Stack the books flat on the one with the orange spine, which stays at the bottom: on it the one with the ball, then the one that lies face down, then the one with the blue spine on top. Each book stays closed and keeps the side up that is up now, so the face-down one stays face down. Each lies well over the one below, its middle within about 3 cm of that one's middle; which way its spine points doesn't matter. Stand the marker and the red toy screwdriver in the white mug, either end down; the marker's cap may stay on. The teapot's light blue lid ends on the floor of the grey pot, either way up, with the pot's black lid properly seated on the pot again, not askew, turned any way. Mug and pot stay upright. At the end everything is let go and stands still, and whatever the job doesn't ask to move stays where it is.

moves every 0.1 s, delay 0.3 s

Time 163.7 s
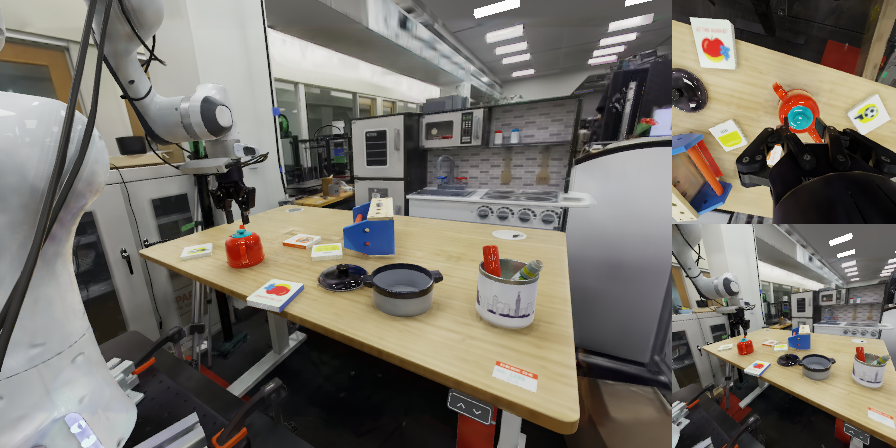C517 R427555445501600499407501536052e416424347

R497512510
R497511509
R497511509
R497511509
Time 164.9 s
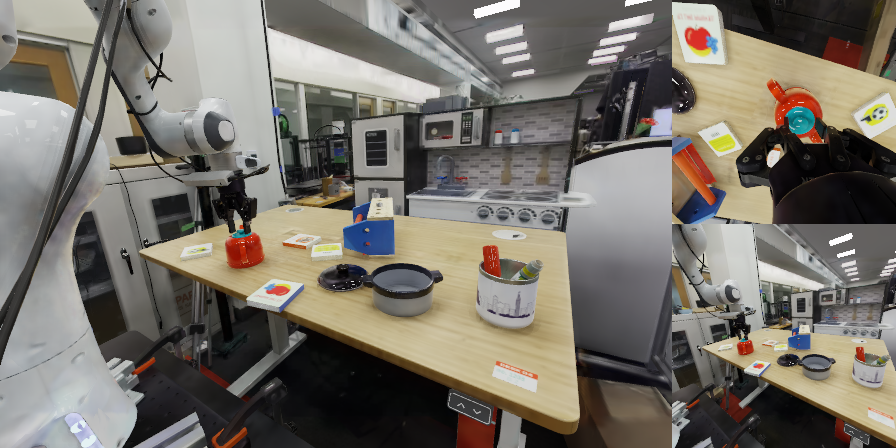C517 R426561448500600500407500536052e416427352

R500499497
R500499497
R499499497
R499498497
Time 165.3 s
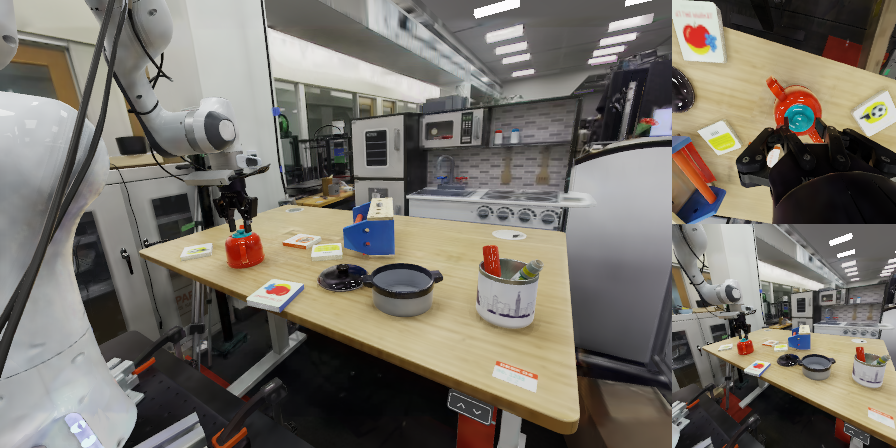C517 R426561449500600500407500536052e416427352

R500498498
R500498498
R500498499
R500498499
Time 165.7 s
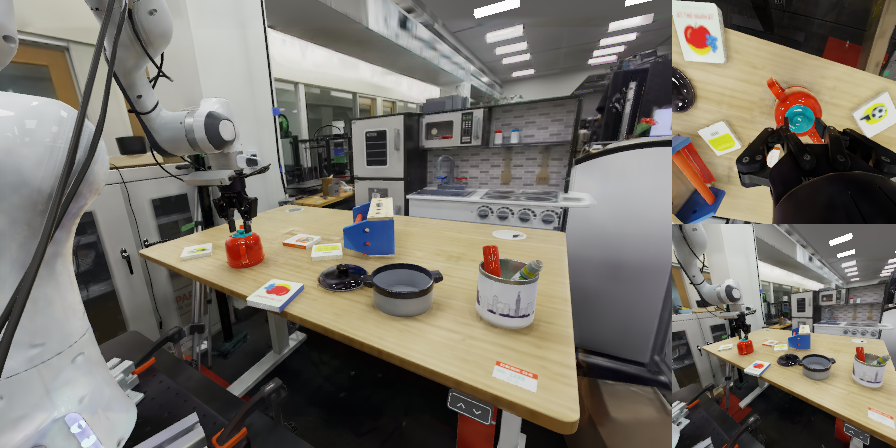C517 R426561448500600500407500536052e416427352

R500498499500499500460
R500498499500499500460
R500497499500500500460
R500497499500500500466
R499493499500500500474
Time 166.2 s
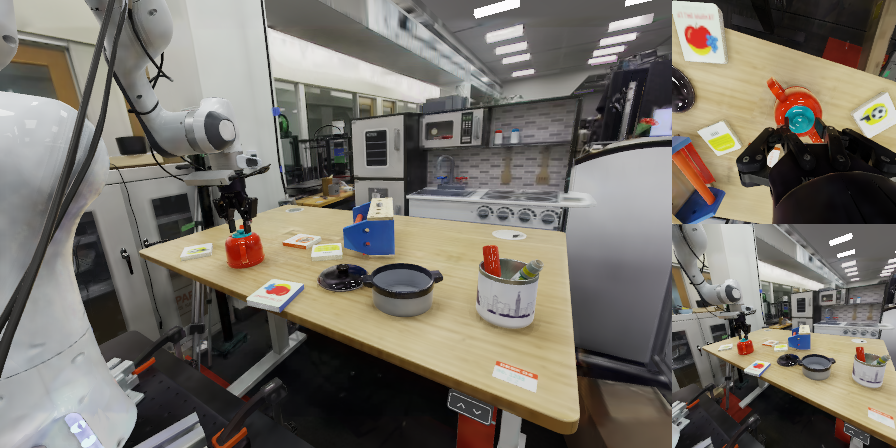C517 R426561448500600500406500535034e416427352

R499488499500500500474
R502477497500500500474
R505467496
R517469489
